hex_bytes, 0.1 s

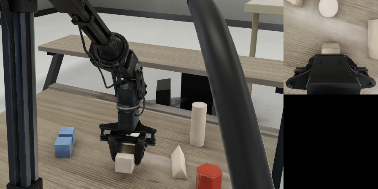R -25 345 540, 0 100 -2, 98 0 -20, 29. Camera 378, 0 39 92, 100 0 0

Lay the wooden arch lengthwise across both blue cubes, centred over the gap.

81F7BC79380C7CD7D8FFF
